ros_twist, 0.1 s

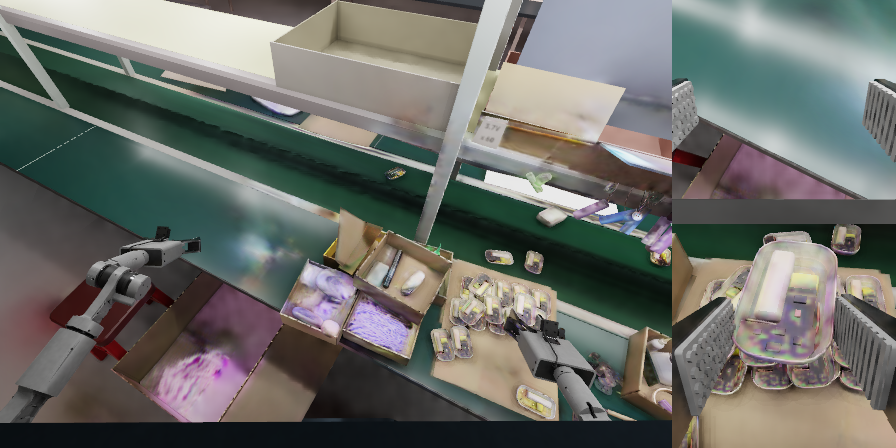R 376 -456 152, 79 -21 -57, -25 -97 1, 50. L 606 433 161, 74 0 -67, -3 -100 -3, 81. Base. Camera 60 0 889, 64 0 -77, 0 -100 0

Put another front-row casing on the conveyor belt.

right_twist: {linear: {x: 0.074, y: 0.031, z: -0.029}, angular: {x: 0.17, y: -0.17, z: 0.16}}
right_gripper: {position: 0.038}
left_twist: {linear: {x: 0.000, y: 0.000, z: 0.000}, angular: {x: 0.00, y: 0.00, z: 0.00}}
left_gripper: {position: 0.081}
cmd_vel: {linear: {x: 0.000, y: 0.000}, angular: {z: 0.00}}
